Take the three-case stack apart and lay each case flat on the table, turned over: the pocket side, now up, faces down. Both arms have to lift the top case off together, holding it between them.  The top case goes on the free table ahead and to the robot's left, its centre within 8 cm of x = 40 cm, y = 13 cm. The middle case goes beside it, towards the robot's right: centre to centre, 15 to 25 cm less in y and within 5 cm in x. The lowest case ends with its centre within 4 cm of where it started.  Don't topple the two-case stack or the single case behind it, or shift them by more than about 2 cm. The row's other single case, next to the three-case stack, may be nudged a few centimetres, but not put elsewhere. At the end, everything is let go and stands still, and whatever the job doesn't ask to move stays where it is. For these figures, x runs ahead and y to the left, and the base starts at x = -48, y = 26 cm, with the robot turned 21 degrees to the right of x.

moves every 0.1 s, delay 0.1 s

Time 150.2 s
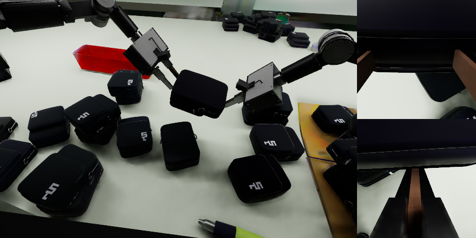C547 R541599359439575525534497594000e663549306 L498586374562576479468500405061e381532343 E506547

R496503497499502498500 L502510501501504503500 B500500249
R496503497499502498500 L502510500501503503500 B500500247
R496506496498504497500 L501513501502504504500 B500500245
R496506495498504496500 L502514501502504505500 B500500244
R496506496498503496500 L502513501502504505500 B500500242
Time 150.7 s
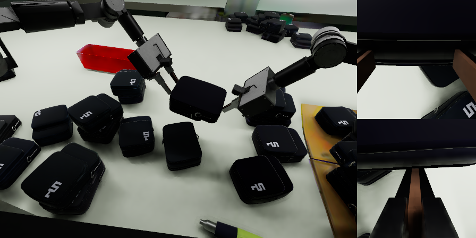C547 R540604357447581526541497591000e659545308 L497594375553582478461500408061e388533344 E506547

R496504497499502498500 L502509500501503503500 B500500240
R495504497499503498500 L502510500502504503500 B500500238
R495506496498503497500 L502513501502504504500 B500500237
R495507496498503497500 L502513501502504504500 B500500235
R496506497498503497500 L502512500502504503500 B500500233
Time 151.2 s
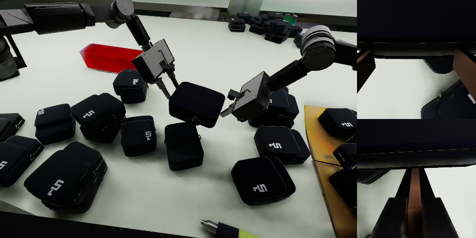C547 R539607355453585526545498589000e654542310 L497600376545586478455500410061e394534344 E506547

R496504497498503498500 L502510500501503503500 B500500232
R496504497499503498500 L502509500501503503500 B500500230
R496504498499502498500 L502508500502503502500 B500500228
R496504498499502499500 L502507499501503502500 B500500227
R496504498499502499500 L502507499501502502500 B500500225
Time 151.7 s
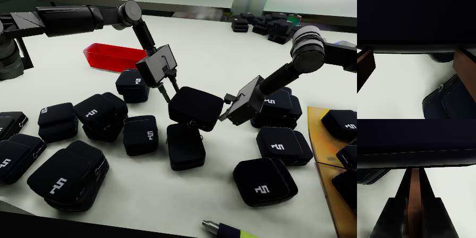C547 R536607357459588525550499587000e647536316 L494601381539590479451500413061e397530347 E506547

R497503499499501499500 L503507500501502501500 B500500223
R497502499499501499500 L502505499501502501500 B500500221
R497502499499502499500 L502505499501502501500 B500500220
R496501499 L502504499500502501500 B500500218
R497501499500501500500 L502503499500502501500 B500500216
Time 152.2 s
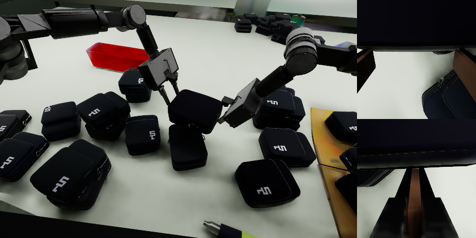C547 R535609356462590524552499585000e645535317 L494605381535591480449500414061e400531347 E506547

R497501499 L502502499 B500500215
R497500500500501500500 L502502499 B500500213
R498500500499501499500 L502502499500501500500 B500500211
R498501500 L503502499501501501500 B500500210
R497501499 L503502499 B500500208
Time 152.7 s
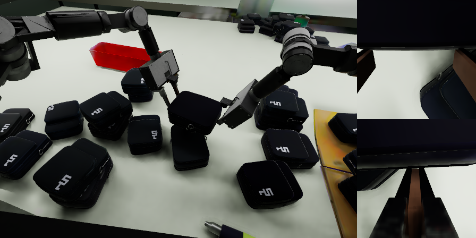C547 R535610356464591523554499584000e643535318 L494607382533592480447500415061e401532347 E506547

R497500499 L502502499 B500500206
R497500500500501500500 L502502498500501500500 B500500204
R497500500 L502502498 B500500203
R498500500 L502501499500501500500 B500500201
R498500500500500500500 L502501499 B500500199
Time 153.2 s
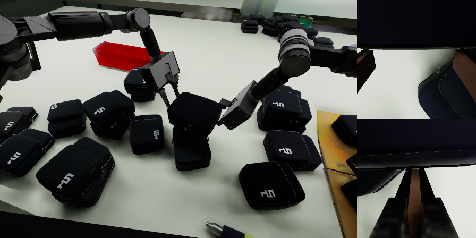C547 R534611355465591523555499584000e642535318 L494608382531593480446500416061e402532347 E506547

R498500500 L503501499500501500500 B500500198
R497500500499501500500 L503501499 B500500196
R497500500 L502502498500501500500 B500500194
R497500500 L502502498 B500500192
R498501500500501500500 L502501499500501500500 B500500191
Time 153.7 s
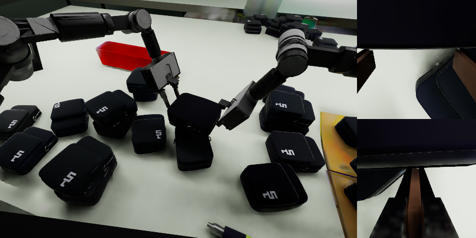C547 R534612355466592522555500583000e641535319 L494609382530593481445500416061e403532347 E506547

R498500500 L502501499 B500500189
R498499500 L503500498 B500500187
R498499500 L503499498 B500500186
R498499500 L502499498 B500500184
R498498501 L502499498 B500500182
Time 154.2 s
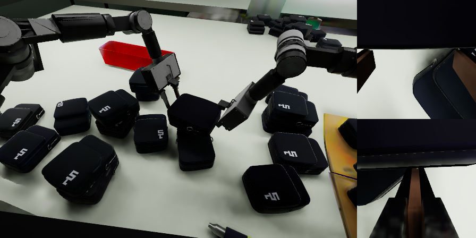C547 R535619348467592522556500583000e641541312 L495616375529594481445500417061e405539340 E506547

R498498501 L502499498 B500500181
R498499500 L502499499 B500500179
R498499500 L503499499 B500500177
R498498501 L503499498 B500500176
R498498501 L502499498 B500500174
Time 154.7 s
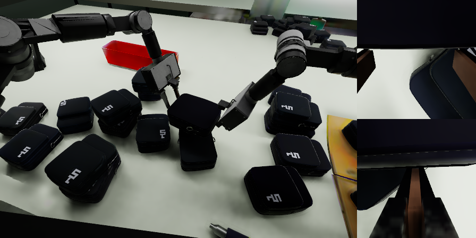C547 R535619348467592522556500583000e641541312 L495616375529594481445500417061e405539340 E506547

R498499500 L502499498 B500500172
R498499500 L502498498 B500500170
R498498500 L502498498 B500500169
R498498501 L502499498 B500500167
R498499501 L503499498 B500500165
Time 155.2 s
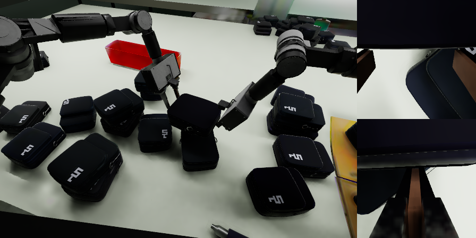C547 R535618348467592522556500583000e641541312 L495616375529594481445500417061e405539340 E506547

R498499500 L503499499 B500500164
R498499500 L502499498 B500500162
R498498501 L502499498 B500500160
R498498501 L502498498 B500500158
R498499500 L503498498 B500500157
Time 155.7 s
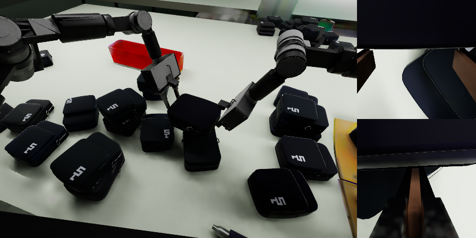C547 R535618348467592522556500583000e641541312 L494616375530594481445500416061e405539340 E506547

R498499500 L503499498 B500500155
R498498500 L502499499 B500500153
R498498501 L502498499 B500500152
R498499501 L503498498 B500500150
R498499500 L503499498 B500500148
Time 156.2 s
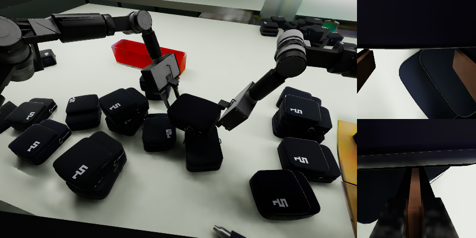C547 R535618348467592522556500583000e641541312 L495616375529594481445500417061e405539340 E506547

R498499500 L502499498 B500500147
R498499500 L502499498 B500500145
R498498501 L503498498 B500500143
R498498501 L503498498 B500500142
R498499500 L502499498 B500500140
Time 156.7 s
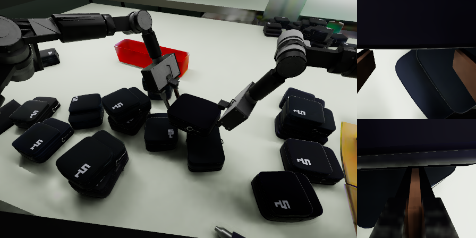C547 R535618348467592522556500583000e641541312 L495616375529594481445500417061e405539340 E506547

R498499500 L502499498 B500500138
R498499500 L503498499 B500500136
R498499501 L503498499 B500500135
R498498501 L502499498 B500500133
R498498500 L502499498 B500500131
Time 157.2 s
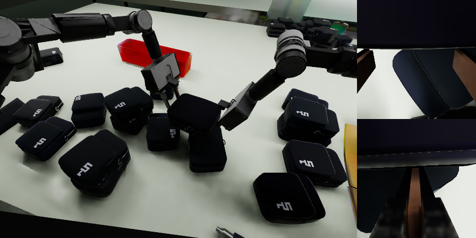C547 R537619350467592522556500583000e643542315 L497617377529594481445500416061e407540341 E506547

R498499500 L503499498 B500500130
R498499500 L503499498 B500500128
R498498501 L502499498 B500500126
R498498501 L502498498 B500500124
R498499500 L503498498 B500500123
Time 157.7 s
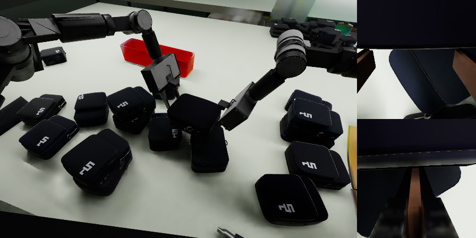C547 R537619350467592522556500583000e643542315 L496617377530594481445500416061e407540341 E506547

L503499498 B500500121
R499499501 L502499498 B500500119
R499498501 L502499499 B500500118
R498498500 L503499499 B500500116
R498499500 L503498498 B500500114
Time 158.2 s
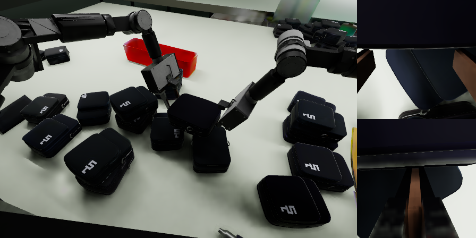C547 R537619350467592522556500583000e643542315 L496617377530594481445500416061e407540341 E506547

R498499500 L502498498 B500500112
R498499501 L502499498 B500500109
R498499501 L502499498 B500500106
R498498500 L502499498 B500500103
R498498500 L503498498 B500500100
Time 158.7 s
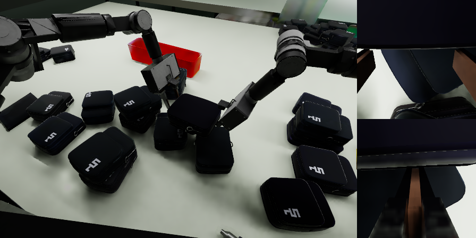C547 R537619350467592522556500583000e643542315 L496617377530594481446500416061e407540341 E506547

R498499500 L503498498 B500500097
R498499501 L503499499 B500500095
R498499501 L502499499 B500500092
R503499498499499501500 L507499495 B500500089
R508500495498499502500 L511500491 B500500086
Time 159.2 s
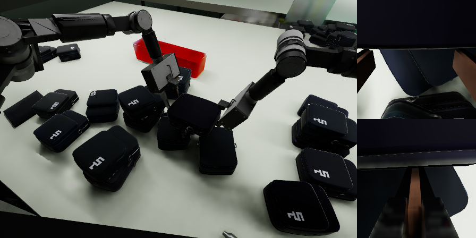C547 R535617351467592522556500583000e641540314 L494615378529594481445500417061e405538343 E506547

R509500493497498502500 L512500488500499500500 B500500083
R509501493497498503500 L511501487500498500500 B500500080
R508501493497498503500 L511501487 B500500077
R506500495498498502500 L509500490499499499500 B500500074
R505501495498498502500 L509500490499498499500 B500500071
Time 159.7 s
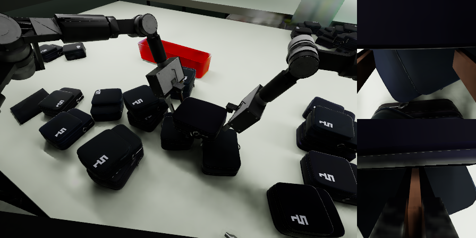C547 R540618347463592516553507585000e649543312 L499616373529594482447500415061e406537342 E506547

R507502493497498503500 L509501487500498499500 B500500068
R508502493496498503500 L510502486500498499500 B500500065
R507502494497498503500 L509502487500498500500 B500500062
R506502494497498503500 L509502488500498500500 B500500059
R506503494497497503500 L509503487499498499500 B500500056
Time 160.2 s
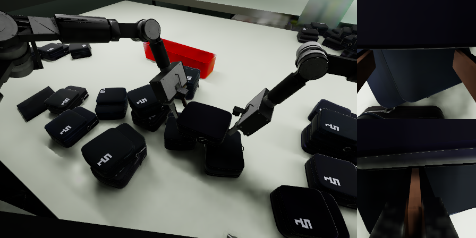C547 R545620343459591509549514586000e655548310 L502618368530594483451500413061e405535342 E506547

R507504494497497502500 L510504487499497499500 B500500053
R506504494497498502500 L509504488 B500500050
R505505494497499502500 L509505488500498500500 B500500047
R506506494497498502500 L510506488 B500500044
R506506494497498503500 L510506488500498499500 B500500042
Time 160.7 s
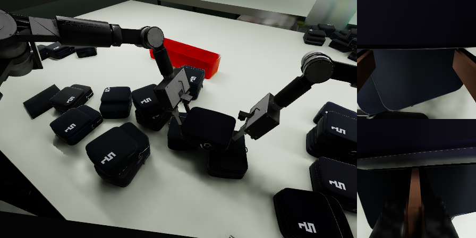C547 R550623335456590502545521587000e661552303 L507621358531594484454500411061e407534339 E506547

R503503497 L507503492 B500500039
R502503497499499501500 L507504493 B500500036
R504506495498499501500 L509506492 B500500033
R504505496 L510506492 B500500030
R503503497 L509506494 B500500027
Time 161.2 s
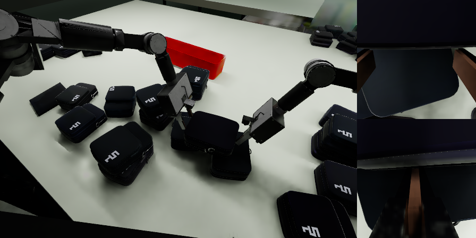C547 R553626333455589497543525587000e664555301 L510623355532594485455501411061e409534338 E506547

R502501498 L509504495 B500500024
R502500499500501501500 L509503495 B500500021
R501500499 L509502496 B500500018
R501500499 L509502496499501500500 B500500015
R500500500 L509502496 B500500013
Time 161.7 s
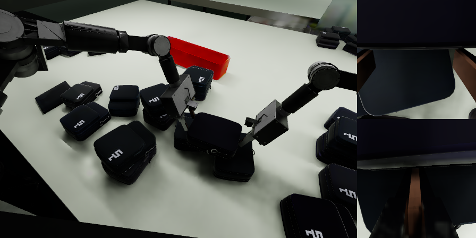C547 R552628335454589497543526586000e664557303 L509625357532594485456501410061e408536341 E506547

R500500500 L500500500500500500500 B500500500
R500500500 L500500500
hold
hold
hold
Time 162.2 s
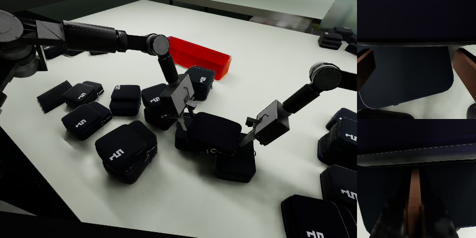C547 R553627335453588497544526586000e665557303 L509625358532594485456501410061e407536341 E506547

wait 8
R503497499 L497497501
R505494497 L495494503
R504490498 L496490503
R503487499 L497487502
R503486499 L497486501
R503486499 L498486501
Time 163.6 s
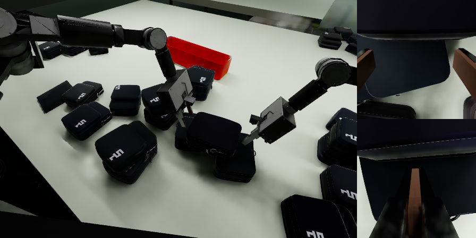C547 R555623334453588497543526587000e666555301 L507620359532594485456501410061e406534340 E506547

R502492500 L499491501
R501492500 L499491501
R500488500 L499488500
R500486500 L500486501
R501486500 L500486501
